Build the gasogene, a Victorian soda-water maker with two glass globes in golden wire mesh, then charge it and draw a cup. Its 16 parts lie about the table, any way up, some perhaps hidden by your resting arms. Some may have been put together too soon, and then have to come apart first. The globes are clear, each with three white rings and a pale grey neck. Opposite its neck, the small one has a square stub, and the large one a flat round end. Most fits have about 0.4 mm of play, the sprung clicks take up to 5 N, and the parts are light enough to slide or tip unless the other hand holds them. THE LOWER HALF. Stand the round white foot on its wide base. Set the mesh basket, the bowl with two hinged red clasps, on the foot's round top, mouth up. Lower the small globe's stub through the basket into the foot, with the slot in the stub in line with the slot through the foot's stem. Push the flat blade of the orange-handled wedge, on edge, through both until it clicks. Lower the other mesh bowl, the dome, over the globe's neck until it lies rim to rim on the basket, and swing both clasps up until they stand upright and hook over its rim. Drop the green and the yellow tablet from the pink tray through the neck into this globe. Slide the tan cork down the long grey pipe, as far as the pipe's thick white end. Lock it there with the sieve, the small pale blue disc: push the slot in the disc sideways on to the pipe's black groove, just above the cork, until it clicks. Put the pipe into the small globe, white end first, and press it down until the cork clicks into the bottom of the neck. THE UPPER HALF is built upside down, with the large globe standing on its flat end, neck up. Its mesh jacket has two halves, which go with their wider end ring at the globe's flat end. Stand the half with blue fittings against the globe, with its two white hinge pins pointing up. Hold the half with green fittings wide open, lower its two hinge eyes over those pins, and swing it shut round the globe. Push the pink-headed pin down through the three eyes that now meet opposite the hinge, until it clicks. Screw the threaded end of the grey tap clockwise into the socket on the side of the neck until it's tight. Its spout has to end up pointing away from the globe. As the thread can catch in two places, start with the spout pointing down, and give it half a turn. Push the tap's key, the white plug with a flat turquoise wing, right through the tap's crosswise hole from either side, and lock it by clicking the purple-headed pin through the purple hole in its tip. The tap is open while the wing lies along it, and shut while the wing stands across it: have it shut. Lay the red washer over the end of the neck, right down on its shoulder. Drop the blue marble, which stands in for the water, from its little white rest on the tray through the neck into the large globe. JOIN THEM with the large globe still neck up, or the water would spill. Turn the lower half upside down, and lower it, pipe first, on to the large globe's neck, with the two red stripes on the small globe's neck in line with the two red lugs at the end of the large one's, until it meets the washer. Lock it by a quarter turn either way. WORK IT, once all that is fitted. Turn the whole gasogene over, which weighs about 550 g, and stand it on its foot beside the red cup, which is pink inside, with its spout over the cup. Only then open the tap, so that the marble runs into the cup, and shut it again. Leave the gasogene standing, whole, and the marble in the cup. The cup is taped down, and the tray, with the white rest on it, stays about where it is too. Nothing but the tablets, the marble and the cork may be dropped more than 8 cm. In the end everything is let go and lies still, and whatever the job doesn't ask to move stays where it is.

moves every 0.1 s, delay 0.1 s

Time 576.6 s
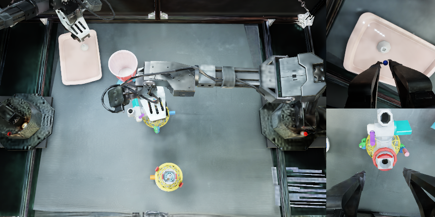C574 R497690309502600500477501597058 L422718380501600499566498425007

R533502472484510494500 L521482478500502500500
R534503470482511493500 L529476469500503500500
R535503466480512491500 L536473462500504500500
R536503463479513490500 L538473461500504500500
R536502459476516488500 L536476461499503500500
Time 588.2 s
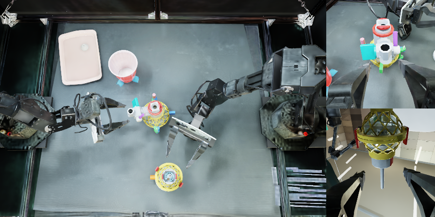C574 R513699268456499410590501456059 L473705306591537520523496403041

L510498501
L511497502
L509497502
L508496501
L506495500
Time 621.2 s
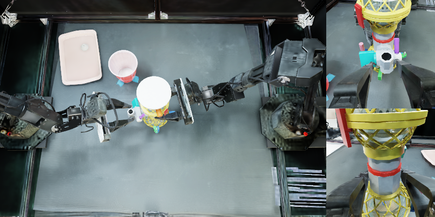C574 R495707311403502477477499597046 L477705307591536521524495403032

L496499499
L492497498
L483493496
L478492493
L478492492
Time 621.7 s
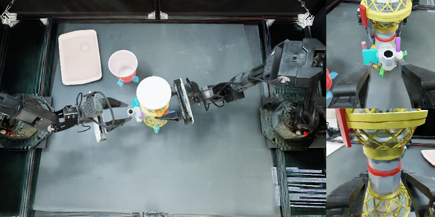C574 R495707311403502477477499597046 L473703307591535521525495403032

L481495494
L488498496
L490499497
L491498497
L490498496
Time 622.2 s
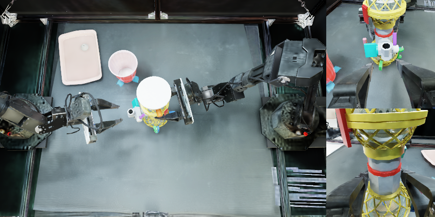C574 R495707311403502477477499597046 L468701305591535521525494403032

L491498496
L491499496
L491499497
L493500496
L495501497
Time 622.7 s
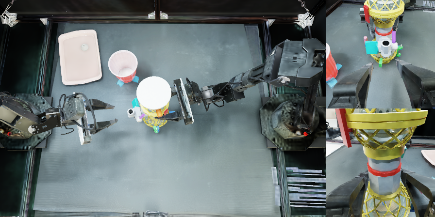C574 R495707311403502477477499597046 L464699304591535521525494403032

L497501497
L498502498
L499502498
L499502498
L499502498
L499502498
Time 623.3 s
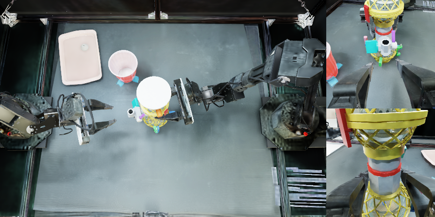C574 R495707311403502477477499597046 L464699304591535521525494403032

L500502499
hold
hold
hold
hold
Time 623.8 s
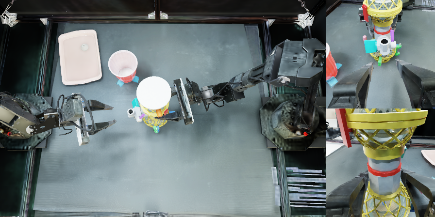C574 R495707311403502477477499597046 L464699304591536520524495403032

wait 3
R500498500
R500496500
R500489500
R500482500
R500472500
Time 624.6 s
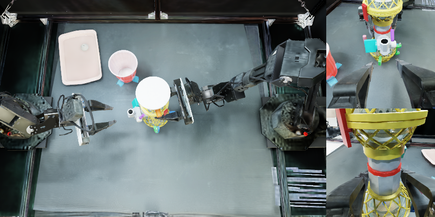C574 R495706311403504477477499597046 L464700304591536520524495403032

R500466500
R500469500
R500475500
R500484500
R500489500
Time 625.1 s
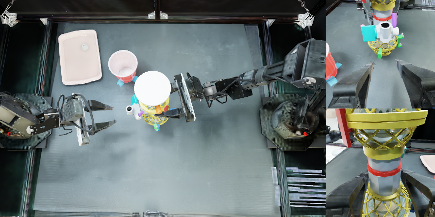C574 R495697310403504477477499597046 L464700304591536520524495403032

R500493500
R499493500
R499492501
R499493501
R499495501
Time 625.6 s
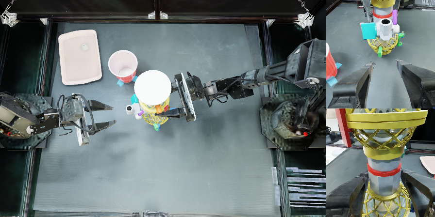C574 R495696310403503477477499597046 L464700304591536520524495403032

R499497500
R499497501
R499498501
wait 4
R500498502504501501490
R500497504509501502490
R500493509518501504490
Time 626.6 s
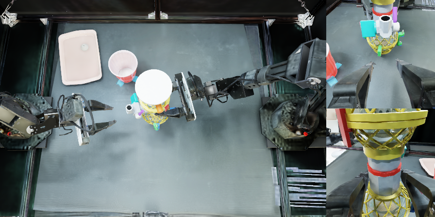C574 R495694311403502477477496597046 L464700304591536520524495403032

R501492513525502505490
R501490518530503506490
R501488519531503507490
R501488519532503507490
R500488520532504507490
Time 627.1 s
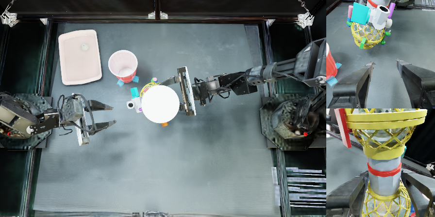C574 R496690317402501481483451585046 L464700304591536520524495403032

R500488520532504506490
R501489520532504506490
R502489520532504506490
R502490519532504505490
R502492519532504504490
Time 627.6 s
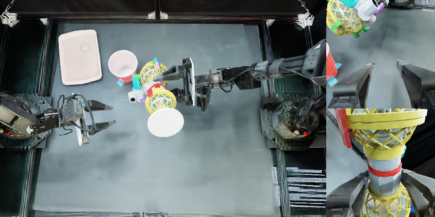C574 R497685323401499486493416554046 L464700304591536520524495403032

R502493519532504504490
R503493519532504504490
R503492519532504504490
R503494518532504503490
R503494518531504503490
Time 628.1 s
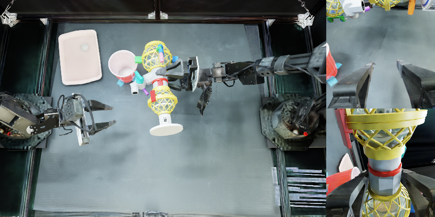C574 R498682330400497491503400500046 L464700304591536520524495403032

R503495519532504503490
R502496518532504502490
R501496518532504502490
R500496518532504502490
R500497517532504502490 L502499503500496498495
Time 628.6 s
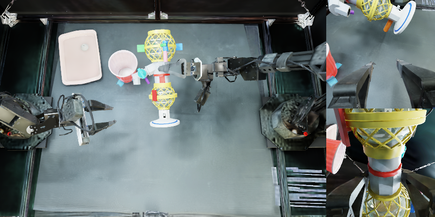C574 R500680336400497494506413450046 L464700304591536520524495403032

R499498517532505501490 L503500506500492496495
R498499517532505501490 L507498514500482492500
R496500517531505500490 L511496519500475489500
R495504517531505499490 L515493524501468485500
R493506517531505499490 L516493526501465483500
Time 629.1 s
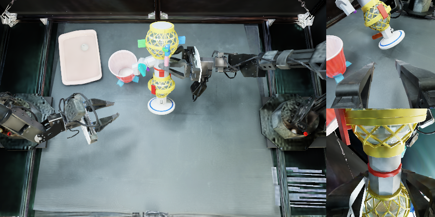C574 R500678341400495498504450413046 L466700311585526547550491414028

R492507517531505498490 L515493527501463483500
R490506516531505498490 L514493528501462483500
R487507516527506498490 L513493529500461483500
R485508515523506498490 L512494532500460483500
R486507511514504498490 L511494532500462483500
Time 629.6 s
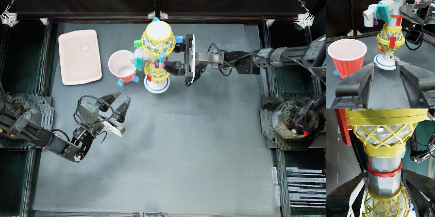C574 R497679346400496503497490400046 L473698321554508584583476449028

R487507506507503498490 L511494530500463484500
R490506502503501498490 L508495523500472487500
R493505501 L506495517500479490500
R495505501 L503496509499489494500
R496505500 L502495504499495497500
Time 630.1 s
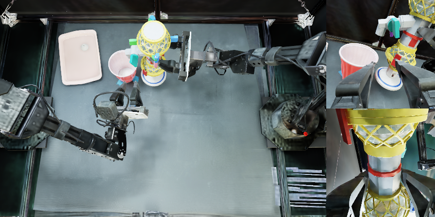C574 R494679348400496507493499400046 L477698331513500599591461488028

R496505500 L501495502
R496505500 L500495502
R497503500 L500496502
R498502500 L500496502
L501496501
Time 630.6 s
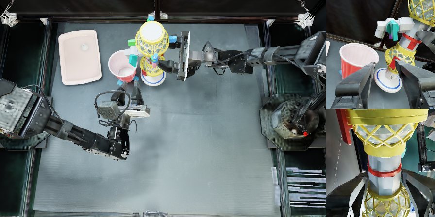C574 R493680348400497507493500400046 L477698331512501599591460489028

L500496501
L500497501
L500498501
L500497501
L500498500
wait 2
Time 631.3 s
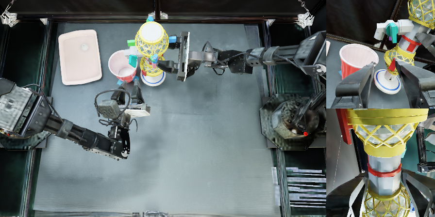C574 R493681348400497506494500400046 L477697331511501599591459490028

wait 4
R500503500
R500506500
R500511500500501500490
R499514500
R500511500
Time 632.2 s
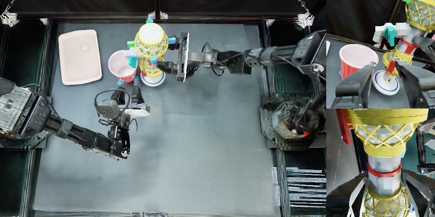C574 R492684348400497507493501400046 L477697331511501599591459490028

R500512500499501499490
R501511500
R501512500
R501509499
R502508500
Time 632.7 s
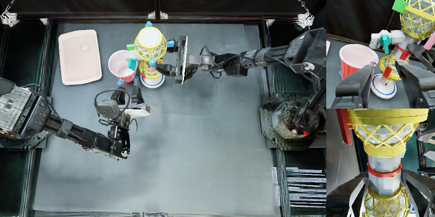C574 R492687349400498508492501400046 L477697331511501599591459490028

R502509499
R502508499
R502507499
R502508499
R502506499
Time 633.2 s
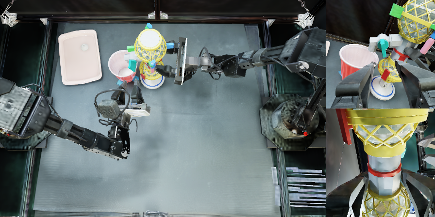C574 R492690349400498508492501400046 L477697331511501599591459490028

R502505499
R502504500
R502504499
R502503500
R502503499
R502503499
R502502499
R502503499
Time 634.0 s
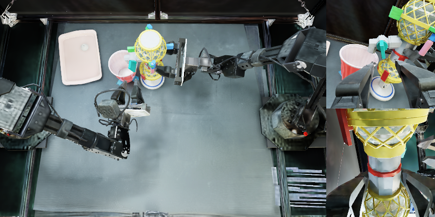C574 R491691349400498508492501400046 L477697331511501599591459490028

R502503499
R502503500
R501503500
R501502500
R501502500
R501502500
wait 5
L500500503
L500500507
L501500515500499500500
L500500521
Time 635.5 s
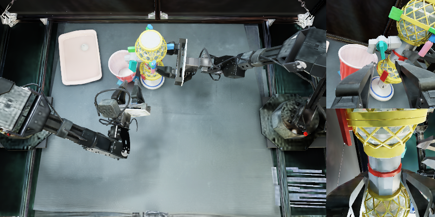C574 R492691349400497508492501400046 L478697332512501599590458490028

L499501518
L499501515
L499502513
L498503514
L498502512
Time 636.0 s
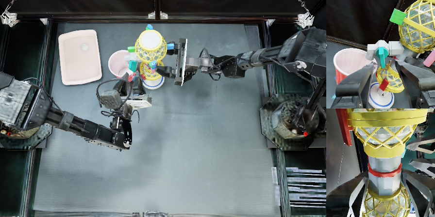C574 R492691349400498508492501400046 L478696339511501599590458491028

L498502511
L499502510
L498502510
L498502508
L498502506
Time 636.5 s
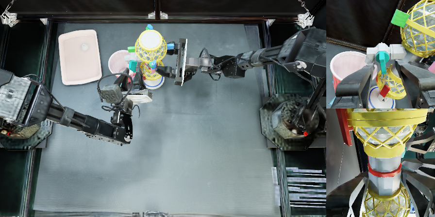C574 R492691349400498508492501400046 L478697342511501599590458491028

L498502505
L497502505
L497502504
L497502503
L498502502
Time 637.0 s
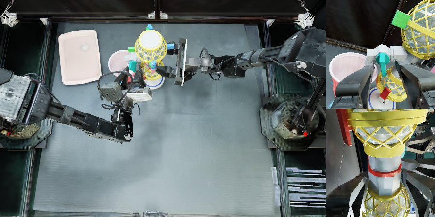C574 R492691349400498508492501400046 L478697343511501599590458491028

L498502502
L498502502
L499502502
hold
hold
hold
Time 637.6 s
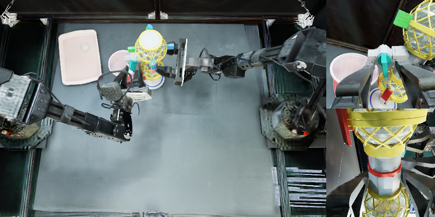C574 R492691349400498508492501400046 L478697344511501599591459491028

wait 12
L500500500500499499472
L500500500500499499472
L500500500501500500486
L500500500501500500493
L500500500500500500493
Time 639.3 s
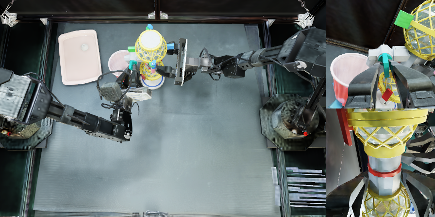C574 R492691349400498508492501400046 L478697344510501599590458491008

L500500500500500500493
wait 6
L500500500501500505493
L500500500501500510493
L501500499503500521493
L501500499504500529493
L501500500504500533493
L502499500504500535493
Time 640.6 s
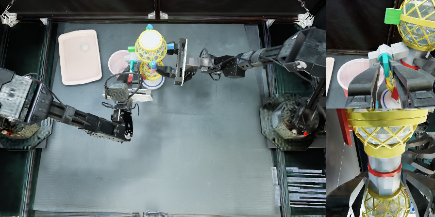C574 R492691349400498508492501400046 L476697344511501599599492489008

L502500500504500536493
L502500500504500536493
L502500499505500536493
L502500499505500536493
L502500499504500536493
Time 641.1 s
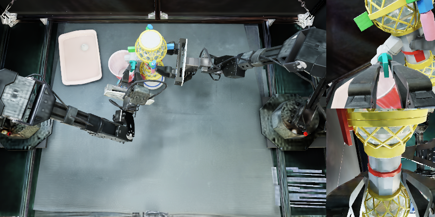C574 R492691349400498508492501400046 L475696344511501599588546490008

L502500500504500536493
L502500500504500534493
L502500500504500533493
L502500500503500525493
L502500499502500516493
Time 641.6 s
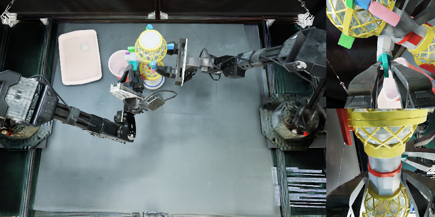C574 R492691349400498508492501400046 L475694344511501599545589494008

L502500499500500507493
L502500499
L502499499
L502500499
L502500499
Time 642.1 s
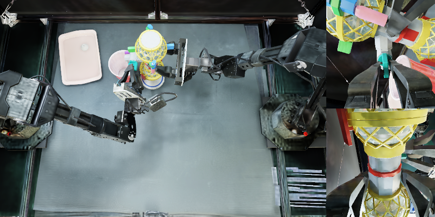C574 R492691349400498508492501400046 L475694344511501599539592495008

L502500499
L502500499
hold
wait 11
L500500500501500505493
L500500500502500510493
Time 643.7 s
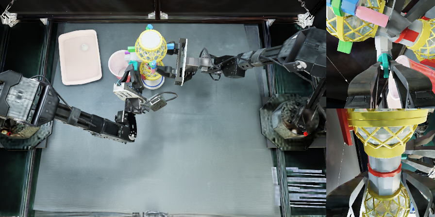C574 R492691349400498508492501400046 L475694344510502599538592494008

L500500500503500521493
L500500500504500529493
L500500500505500535493
L499500500505499537493
L499500500505500538493
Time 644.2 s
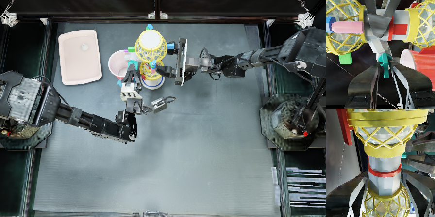C574 R492691349400498508492501400046 L475692344509502600494600499007

L499501500505500538493
L499501500505500538493
L498501500506500539493
L497501500506500539493
L497501500506500539493
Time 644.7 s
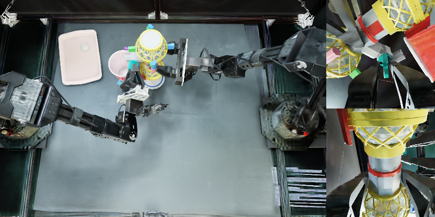C574 R492691349400497508492500400046 L477691344508502600439579503007

L497501500504500525493
L497501500503501511493
L497501500502501505493
L497501500501500504493
L497501500501500503493
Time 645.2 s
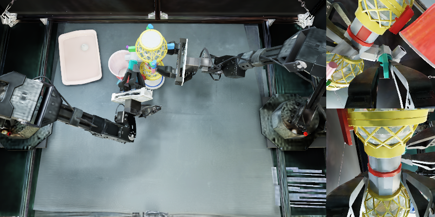C574 R492691349400497508492500400046 L477691344508501600425566506007

L497501500
L497501499
L498501499
L498501500
hold
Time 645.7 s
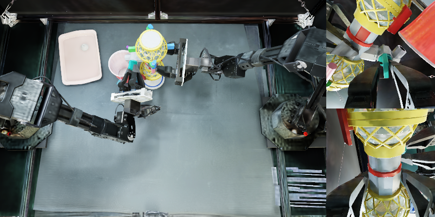C574 R492691349400497508492500400046 L477691344509500600424564507008

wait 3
L499501500499500495493
L499501500498500489493
L500500500497500477493
L500500500495500468493
L500500501494500462493
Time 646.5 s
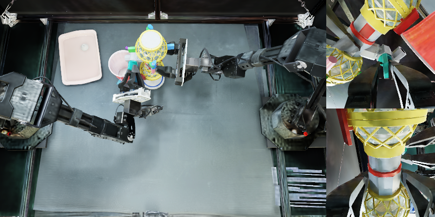C574 R492691349400498508492501400046 L477691344510500600437577506008

L501500501493499460493
L500500501493499458493
L501499501493499457493
L501499502492499457493
L500498502492499457493
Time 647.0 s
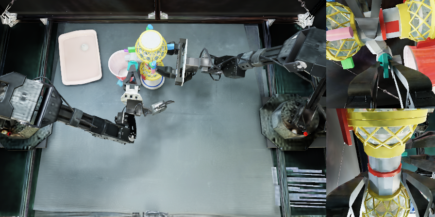C574 R492691349400498508492501400046 L475693344510500599502600500008

L500498502492500457493
L500498501492500457493
L500498501492500457493
L500498502492500457493
L500498502492500457493
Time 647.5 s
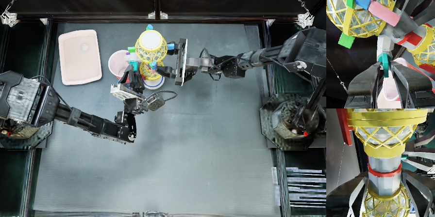C574 R492691349400498508492501400046 L475695344511500599564577493008

L500498502492500457493
L499498502493500458493
L499498501493500458494
L499498501493501458494
L499498501493501458494
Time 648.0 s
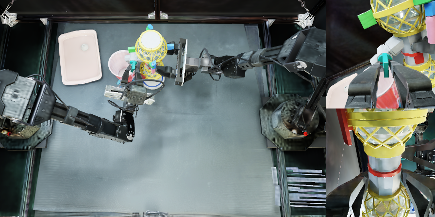C574 R492691349400498508492501400046 L476696344511500599598519489007

L499498501493501460494
L499498501494500462494
L499498500495500471494
L499498500496500480494
L499498501497500490494
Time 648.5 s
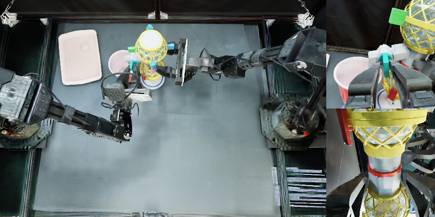C574 R492691349400498508492501400046 L477697344512500599594469489007

L499498501498500496493
L499498501
L499498501
L499498501
L499498501
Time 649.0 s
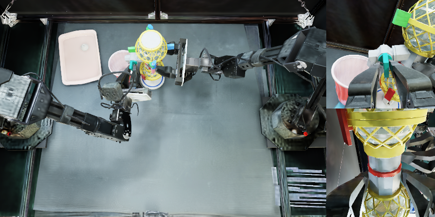C574 R492691349400498508492501400046 L477697344512501599592464489007

hold
hold
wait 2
L500500500500500500520
L499501500500499500520
R500499500500500500515 L500501500500500500516
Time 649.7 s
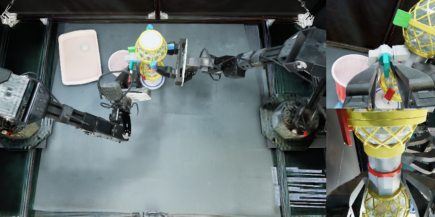C574 R492691349400498508492501400046 L477697344512501599592463489018

R500500500500500500515
R500500500500500500513
R500497500
R500497500 L500500497
R500496500 L500500495
